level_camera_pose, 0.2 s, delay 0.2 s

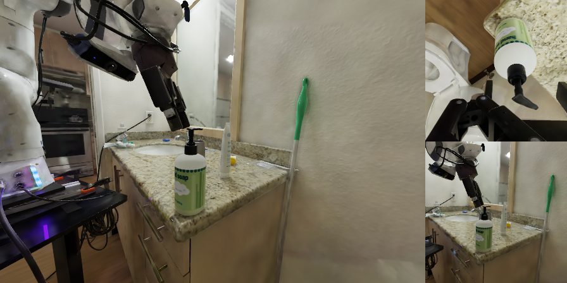R -65 18 304, 37 93 0, 1 0 100, 76. Camera 201, 0 15 99, 100 -3 0
R484504326537593500501500600076

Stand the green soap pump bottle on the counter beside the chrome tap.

R488514326537593500501500600065
